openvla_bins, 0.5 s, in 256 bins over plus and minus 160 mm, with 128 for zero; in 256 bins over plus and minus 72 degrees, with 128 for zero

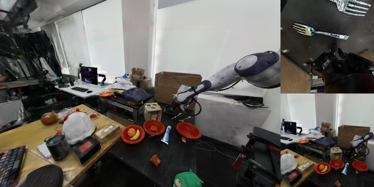R 322 216 950, -24 84 48, -69 20 -69, 30. Camera 565, 1 -93 -36

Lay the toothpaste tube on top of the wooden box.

129 105 86 123 141 133 86
